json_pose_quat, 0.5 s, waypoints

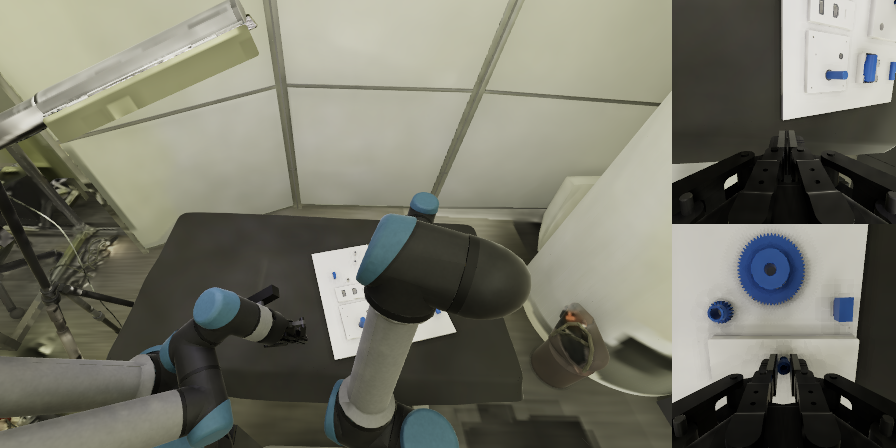R 538 -318 50, 0 0 -100, 21 -98 0, 11. L 232 18 153, 12 -52 -85, 19 -83 53, 1. Camera -89 -55 959, 66 -2 -75, -1 -100 2
{"right": {"position": [0.538, -0.318, 0.050], "rotation": [0.002, -0.994, -0.108, -0.002], "gripper": 0.011}, "left": {"position": [0.232, 0.018, 0.153], "rotation": [0.274, 0.955, 0.108, 0.033], "gripper": 0.001}}

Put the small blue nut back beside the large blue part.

{"right": {"position": [0.537, -0.317, 0.046], "rotation": [0.002, -0.994, -0.107, -0.005], "gripper": 0.000}, "left": {"rotation": [0.275, 0.955, 0.109, 0.032], "gripper": 0.000}}
